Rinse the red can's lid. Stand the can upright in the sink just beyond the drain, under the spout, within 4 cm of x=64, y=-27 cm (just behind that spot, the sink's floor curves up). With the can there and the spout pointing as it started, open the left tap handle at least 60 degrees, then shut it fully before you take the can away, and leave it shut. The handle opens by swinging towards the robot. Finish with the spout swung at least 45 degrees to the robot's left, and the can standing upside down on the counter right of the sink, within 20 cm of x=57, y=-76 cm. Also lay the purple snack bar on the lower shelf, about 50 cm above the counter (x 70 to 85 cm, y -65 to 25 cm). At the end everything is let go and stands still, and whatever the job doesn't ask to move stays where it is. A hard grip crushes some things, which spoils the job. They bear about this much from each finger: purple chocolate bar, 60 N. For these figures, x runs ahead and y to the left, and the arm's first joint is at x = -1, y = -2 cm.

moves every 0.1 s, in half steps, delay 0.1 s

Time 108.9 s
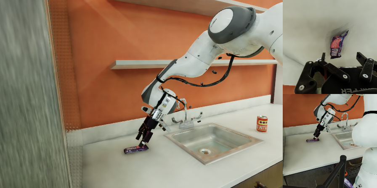C507 R490594433444582488521500402084e582468369

R472558502498506500500
R479560506496506500500
R483544513496504500500
R485528517
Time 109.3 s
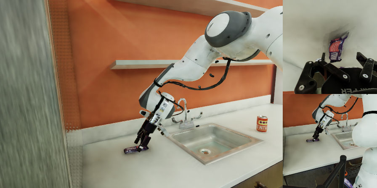C507 R488600431444582489519500402084e580471371

R486516517498504502460
R487510515498502502460
R487510513498502502460
R489510509498502500460
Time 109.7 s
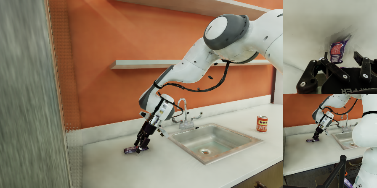C507 R487602432444582490518500402068e580473372

R492510505498502500460
R496508502498500500460
R500504500500500500460
R502504498500500498460
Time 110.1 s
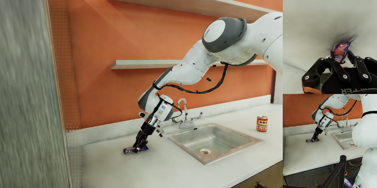C507 R486603433443582490517500401043e579475373

R504504496500500498460
R504504496500498498460
R504504496
R504504496
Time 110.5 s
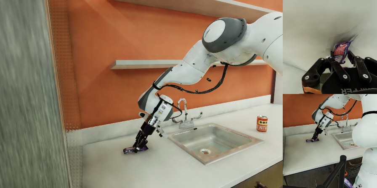C507 R485603433443582490517500401043e579475373

R504504496
R504504496
R504504496
R504504496
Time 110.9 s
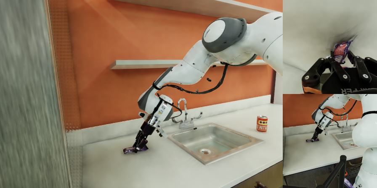C507 R485603433444582490517500402043e579474372

R504504496
R504504496
R504504496
R504504496
R504504496
R504504496
R504504496
R504504496
R504504496
R504502496
R504502496
R504478496
R504454496
R519404492499510494490
R531354489497522488490
R546306482498536480490
R559276471498544474490
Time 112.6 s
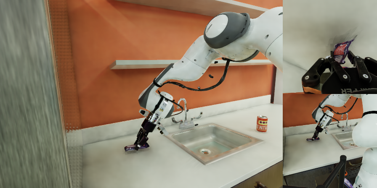C507 R488596433446584491512497401043e579469368

R568266460499550470490
R573268450497552470490
R577274448497554470490
R579282449497554470490
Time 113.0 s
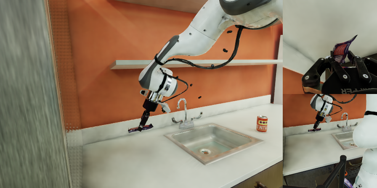C507 R496568431459591500488495401043e581450349

R574288456498556472490
R570290460498556472490
R561292469502550482490
R552290476505544490490
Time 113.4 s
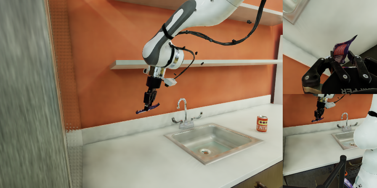C507 R508540427477597507461498408043e587439329

R541288487508538501490
R537288495509534507490
R532288501511530511490
R530290505511528511490
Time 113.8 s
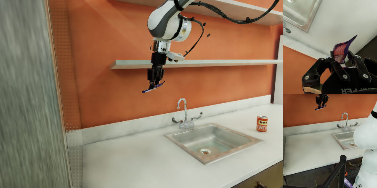C507 R517511426481597514443501418043e593435316

R528290506513526511490
R525290508513526511490
R523290512513526513490
R523290516513528513490
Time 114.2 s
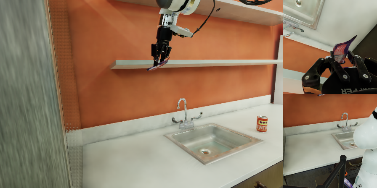C507 R524483429480595523431503427043e596434310

R504310551513530513490
R487332585515534515490
R453396628515532515490
R426454662513530515490
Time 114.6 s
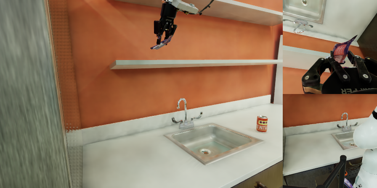C507 R529458436480592534419504441043e596434312

R408500679511528515490
R395518688511524515490
R397516672511522515490
R402506654513520515490
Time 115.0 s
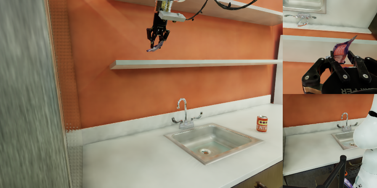C507 R522461460483589541411504455043e588439331

R415506621511514515490
R429510596511510515490
R447514562509504513490
R461516537507500511490
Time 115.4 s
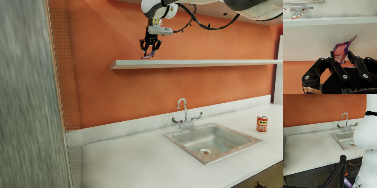C507 R513470478484588545407502463043e581448347

R471508516505498508490
R476502502505498508490
R478498494505498508490
R481498490505498506490
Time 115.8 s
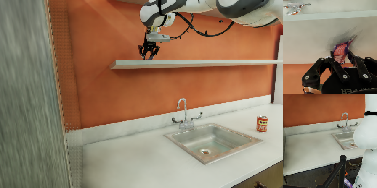C507 R511476483484587546407502464043e579451351

R485492487503498506490
R487492483
R487492483
R487492483
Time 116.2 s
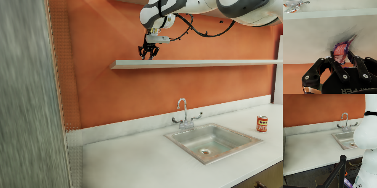C507 R511476483483586548407501464043e579451350

R487492483
R487492483
R487492483
R489492483
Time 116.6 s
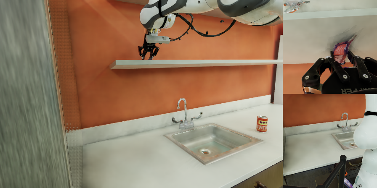C507 R510476483482586548407501464043e580450350

R489492487
R493492491
R496492498
R498492502
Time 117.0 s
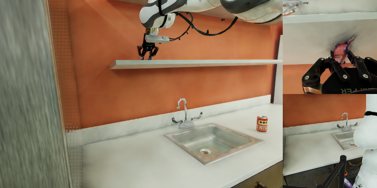C507 R509476481482586548407501463043e580449348

R500492504
R502492504
R501494506
R501494506
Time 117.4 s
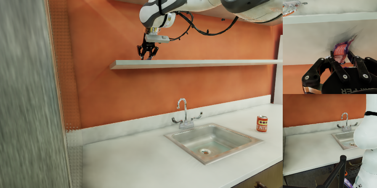C507 R509476481481586547407500463043e580449348

R501496506
R500496504
R498498504
R498498502
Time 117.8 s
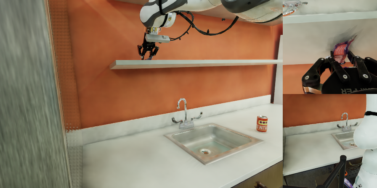C507 R509475481481586548407499464043e580449348

hold
hold
hold
hold
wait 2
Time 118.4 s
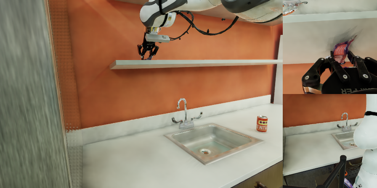C507 R509475481481586548407500463043e580449348

hold
R498502502500500500540
R498502502500500500540
R498502502500500500540
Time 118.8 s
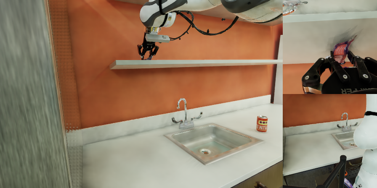C507 R509475481481586548407500463046e580449348

R500502502500500500535
R500502502500500500527
R500502502500500500518
R500500500500500500510
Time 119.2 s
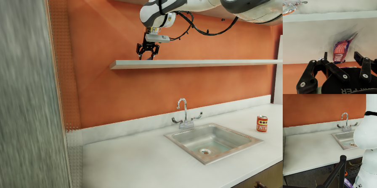C507 R509475481480586548407500463078e580449348

hold
hold
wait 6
R503476492
R505450486
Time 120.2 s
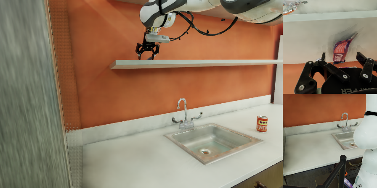C507 R509475481480586548407499463084e580449348

R517422461
R526406436
R533416419
R538430407
